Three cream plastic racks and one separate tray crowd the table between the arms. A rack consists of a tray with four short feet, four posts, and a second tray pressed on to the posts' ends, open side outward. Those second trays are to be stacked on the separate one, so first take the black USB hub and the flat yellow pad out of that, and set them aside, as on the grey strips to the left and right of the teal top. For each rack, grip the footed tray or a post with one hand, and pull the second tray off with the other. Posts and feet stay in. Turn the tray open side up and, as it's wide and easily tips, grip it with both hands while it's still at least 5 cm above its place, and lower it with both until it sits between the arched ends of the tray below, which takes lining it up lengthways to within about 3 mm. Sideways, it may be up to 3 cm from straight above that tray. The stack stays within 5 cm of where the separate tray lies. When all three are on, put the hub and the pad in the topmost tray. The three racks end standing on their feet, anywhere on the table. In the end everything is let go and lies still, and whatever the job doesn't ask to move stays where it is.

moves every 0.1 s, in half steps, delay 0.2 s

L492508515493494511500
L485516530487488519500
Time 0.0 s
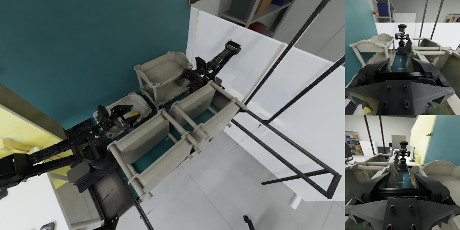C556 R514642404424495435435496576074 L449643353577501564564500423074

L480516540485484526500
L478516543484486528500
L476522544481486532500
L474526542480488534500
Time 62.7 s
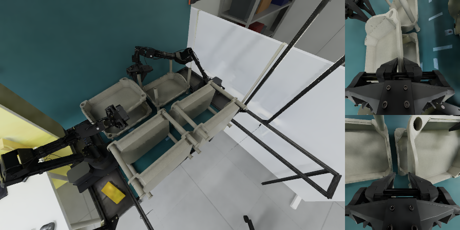C556 R436660426485596477425474439041 L422672368523558578555559441016

R507474462496492506500 L509530503494506513490
R507474462496492506500 L509530503494506513490
R507474462494492506500 L509532503494506513490
R505476465496494506500 L507528502495504510490
R503474465496494508500 L507526502495504510490
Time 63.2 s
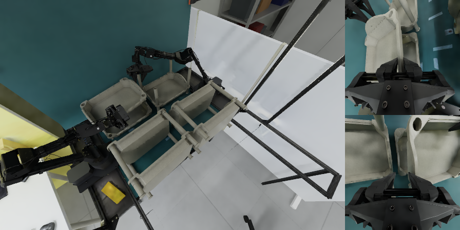C556 R436660426485596477425474439040 L422672368523558578554559440016

R503476465496494508500 L506526500495504510490
R503476463496494506500 L506526500494504508490
R505476463494494506500 L508526499494504508490
R505476463494494506500 L506526500494504508490
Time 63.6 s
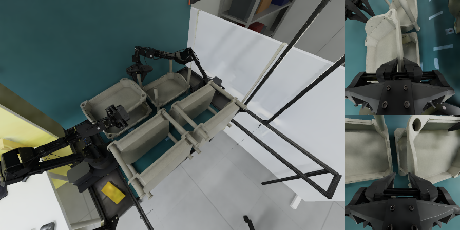C556 R436660426485596477425474439040 L423673368523558579554560441016

R503476465496494506500 L506526498494504508490
R505476463496492506500 L506526498494504508490
R505478463494492506500 L506526500494504508490
R503478463496494506500 L506526500493504511490
R503480465496494506500 L506522498494504508490
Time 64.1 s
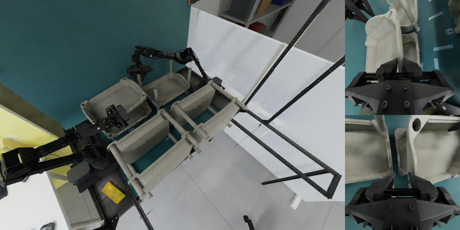C556 R436660426485596477425474439040 L423673368523558578553560440017

R504482473497496505500 L504514499496502506490
R503484478497496505500 L504510499
R503484478497496505500 L504510499
R504486480499496504500 L504508499
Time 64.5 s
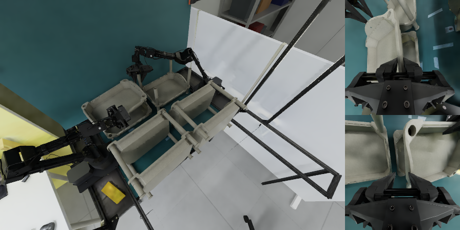C556 R436659425485596476426473439040 L423675369522559577552560439017

R504486480 L504508499
R504486480 L504508499
R506486479499496504500 L504508499
R506486479499496504500 L504508499
R505484482497496503500 L504508499
R506484481 L504506499
R506484479 L504506499
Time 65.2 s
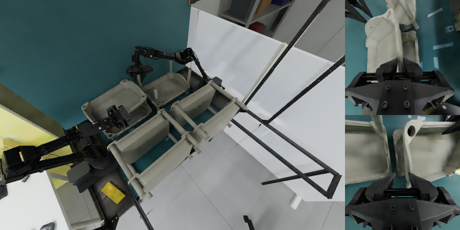C556 R436659425484596476426472439040 L423675368522560577552560439018

R506484479499496504500 L504506499
R506484479 L504506499
R505484482 L504506499
R515484489497496503500 L504506499
R527484498497496503500 L504506499
R532472502 L504506499
R528464510 L500506500
R516454518 L498504501
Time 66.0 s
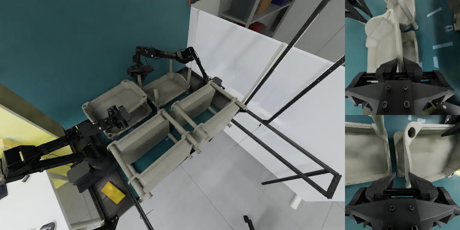C556 R439659423485595474427471438040 L424675368522560577550560438018

R506446525 L496502501
R499456536503506503500 L496500501
R495478537503506501500 L496500501
R495496535504508499500
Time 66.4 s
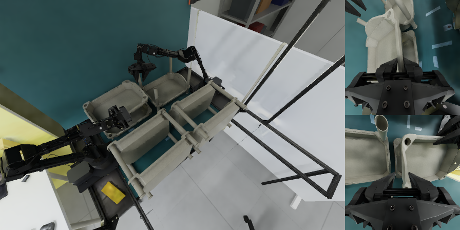C556 R441652420484595472430469436041 L424676368522561576549560437018

R495498537504508499500
R495498535504508499500
R495498537504508501500
R494500532503506501500
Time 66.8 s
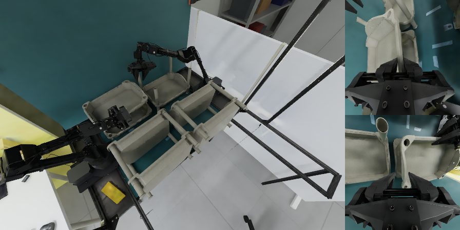C556 R441651420484595472430469436041 L424676368522561576550560437018

R496498527
R501500515
R502498506
hold
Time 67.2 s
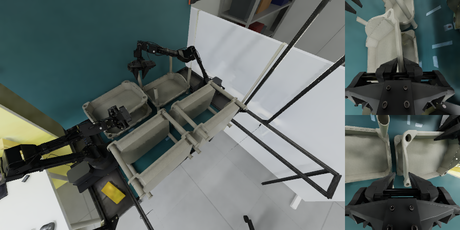C556 R440651424483595474428470437041 L424676368522561576550560438018

R503496497
R503496497
R502496499
R502494499
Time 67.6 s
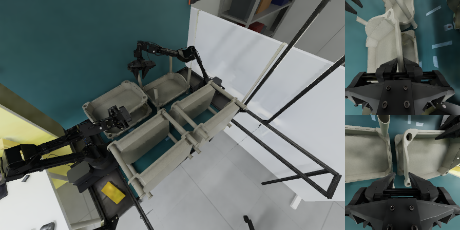C556 R441651424483595474428470438041 L424676368522561576550560438018

hold
hold
hold
hold
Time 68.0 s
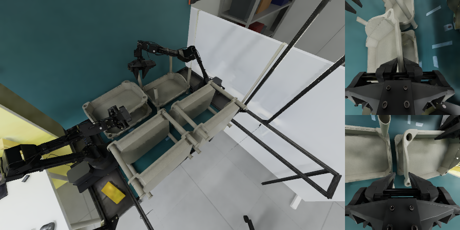C556 R441651424483595474428470437041 L424676368522561576550560438018

R494510494500500500506 L503506501501504502490
R490518489500500500506 L503514501501506504490
R486526483499498498506 L503520501502508508490
R486536482 L500526500501510508490
R482558478 L497524497500506506490
R482566477 L494520496500504506490
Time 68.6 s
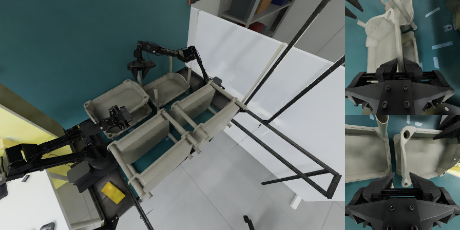C556 R440652423483595474428470437049 L425677369524560576547562437017

R486562482 L492516494
R490558482 L494516494
R491554486 L494516494
R492552488 L494516494
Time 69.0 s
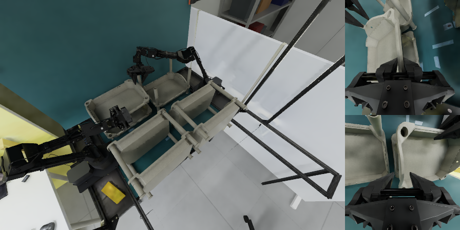C556 R437658421482595473429469437049 L425677369525559577546563437017

R492546490 L494512496
R494542489 L497506497
R494540489
R494538489
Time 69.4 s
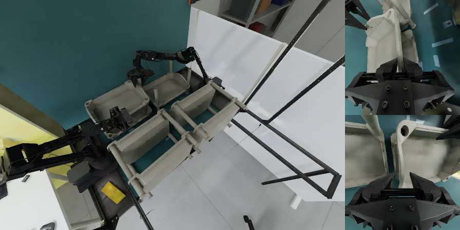C556 R437664419482595473429469437049 L424679369524560576544563436017

R494538489
R497536490
R497534490
R498528492501500497483
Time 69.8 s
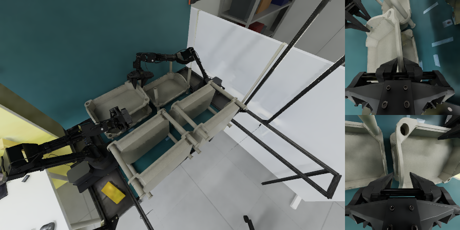C556 R436667418482595473429469437049 L424679368524561576544563436017

R498526494501500497483
R499520496501500497490
R499516496
R499514496
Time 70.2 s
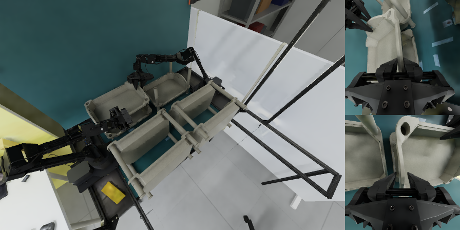C556 R436669418482595474429469437033 L424679368524561576544563436017

R499514496
R499512496
R499508498499500498467
R499504498499500498467
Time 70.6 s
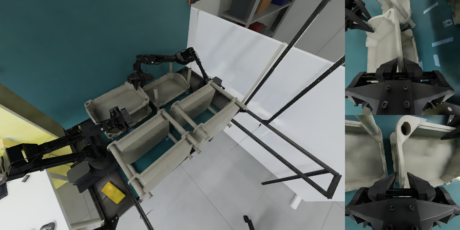C556 R436670418482595474429469437033 L424679368524561576544563436017

R500502500500500500482
R497496499498500501492
R497492499499500503494
R499492498499500503494
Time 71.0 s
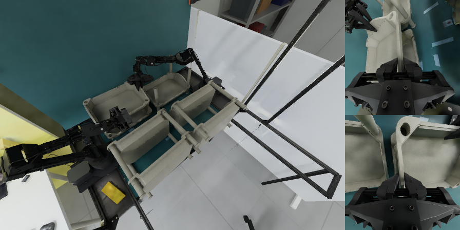C556 R436672418484595475428471437007 L424679368524560576544563436016

R499492498499498503494
R499494498
R499494498
R499494498
R499494498
R499494498
R499494498
R499494498
R499494498
R499494498
R499494498
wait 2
R499504498497500497494 L501502497497498497490
R497510499494500494494 L501506497494498494490
R497524497492500494494 L501520497494498494490
R494538500 L499534498495500497490
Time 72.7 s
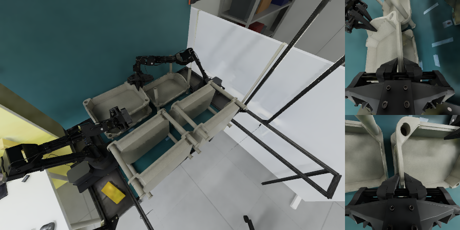C556 R436672418485595473428471437007 L425679368525561575545562436016

R497540497 L497542497
R501540496 L499544496495502504490
R505534496 L503536497497502505490
R508528499 L506534500
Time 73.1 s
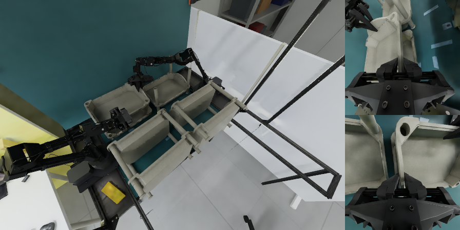C556 R435676419485595471428470437007 L425682369526561575548559436015

R507522496501502496493 L503530497499504503490
R506512494504502494493 L501526496500504500490
R503510491504502494493 L498522492502504499490
R501510489504500494493 L495524491503504501490
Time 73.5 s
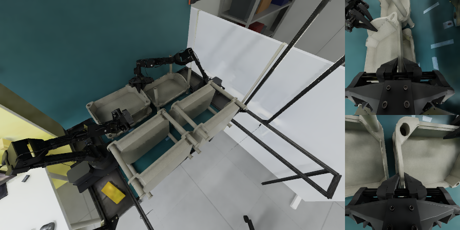C556 R436680419487595472428471437007 L426686370526560576549559436015

R497514490504500494493 L493528492
R497518490503500495493 L493530492501502502490
R497522490 L493532492
R497522490503502497493 L493532492
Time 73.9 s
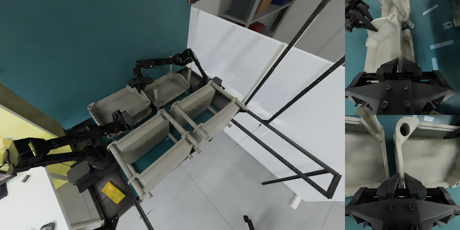C556 R436680419489596473427474437007 L426688370528558577551559437015

R496524493 L491532492498502507490
R497524490 L491532492498502507490
R498526492 L491532492498502507490
R499528492 L493534492497502505490
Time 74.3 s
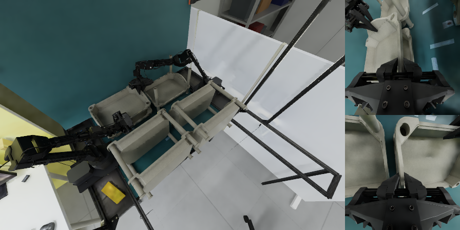C556 R436682419490596474427475436007 L426690370529557577551559437015

R501530489 L495534491497502505490
R501530489 L495532491498502507490
R501524489 L495526491498502507490
R503520489 L494522489497502505490
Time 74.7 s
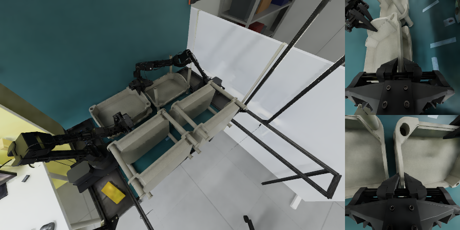C556 R435685419489596475427475436007 L425693370528557577551559438015

R503516489 L496518489497504505490
R503514489 L496516489497502505490
R503514489 L497514490497502505490
R503514491 L496514489497502505490
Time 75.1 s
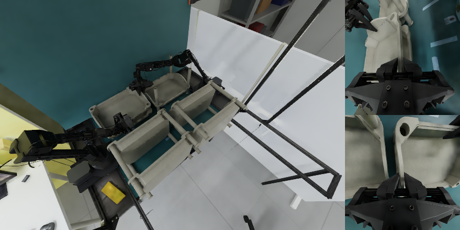C556 R435686419489596475427475436007 L425695370528557578551560438015

R503512489 L496514489497504505490
R504510492 L498510492
R504508494 L498508494
R503506495 L501506496
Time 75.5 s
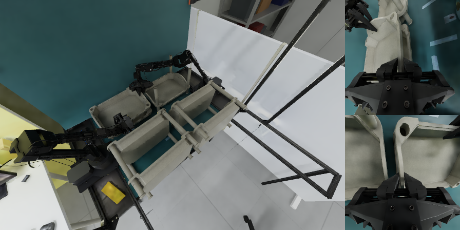C556 R435687418489596475427475436007 L425696369527557577550560438016

R501504497 L501506496
R501504497 L501504497
R501504497 L501504497
R501504497 L501504497
R501504497 L501504496
R501504497 L501504497
R501504497 L501504497
R501504497 L501504497
L501502497
L501502497
L501502497
R502502499500500500530 L501502497498500501522
R502502499500500500530 L501502497498500501522
R501502504502498499522 L500500500499498496518
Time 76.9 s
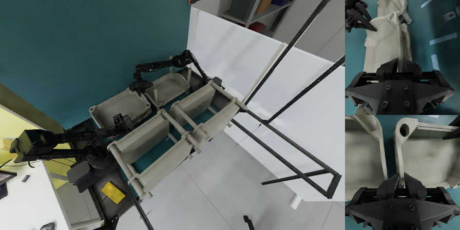C556 R435687417489596474426474437014 L425696369528558576548561436019

R501502521503500497505 L494492508503494495500
R499504528 L494492508503494497500
R495502525 L494494508501494497500
R495502518 L496494506
